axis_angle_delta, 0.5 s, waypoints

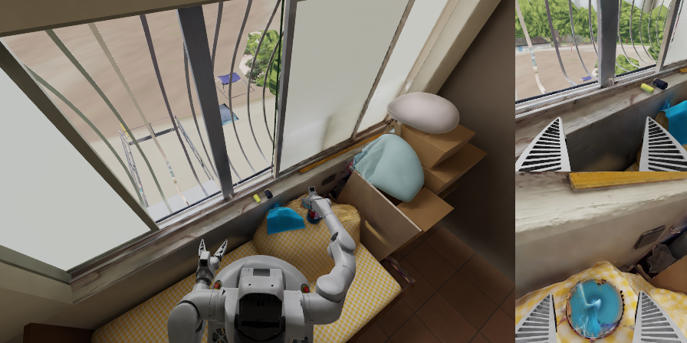R 759 -342 339, 61 -9 -78, 5 -99 15, 118. L 336 258 536, 92 1 -38, 1 -100 1, 119. Camera -104 -6 1675, 64 3 -77, 4 -100 -1

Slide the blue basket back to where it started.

right position: -7.9 -1.5 6.8; rotation: 0.66 0.28 0.70 5.9; gripper: 7.8
